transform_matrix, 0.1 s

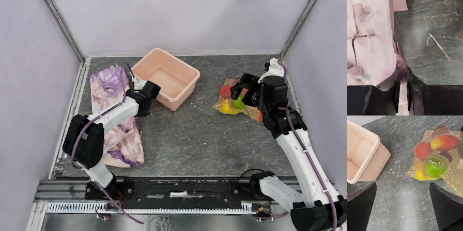R 315 -233 284, 89 11 -44, -6 -93 -36, 85. L 340 207 89, 52 34 -78, 21 -94 -27, 9. Camera -162 7 960, 48 3 -87, 1 -100 -3
right matrix: 0.451 -0.062 0.891 0.315 -0.349 -0.930 0.112 -0.233 0.821 -0.361 -0.441 0.284; gripper: 0.085
left matrix: 0.825 0.214 0.522 0.340 0.026 -0.938 0.344 0.207 0.564 -0.271 -0.780 0.089; gripper: 0.009

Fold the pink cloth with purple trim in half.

right matrix: 0.450 -0.062 0.891 0.315 -0.349 -0.930 0.112 -0.233 0.822 -0.361 -0.441 0.284
left matrix: 0.820 0.225 0.527 0.342 0.034 -0.937 0.348 0.206 0.572 -0.267 -0.775 0.092; gripper: 0.006
